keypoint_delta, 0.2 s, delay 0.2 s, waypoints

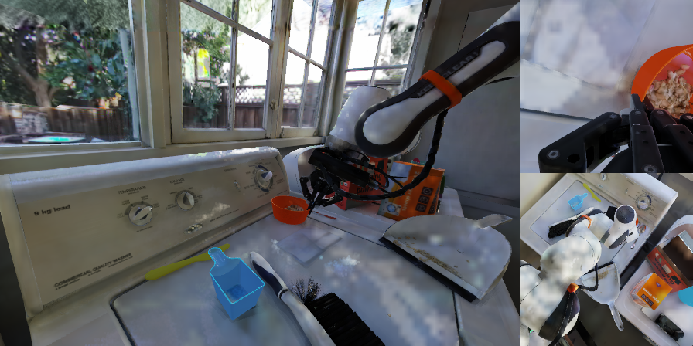R 163 253 554, -27 96 11, -89 -29 35, 3. Camera 339, 2 27 96, 100 -7 0

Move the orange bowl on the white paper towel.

R504463491497500502504502499
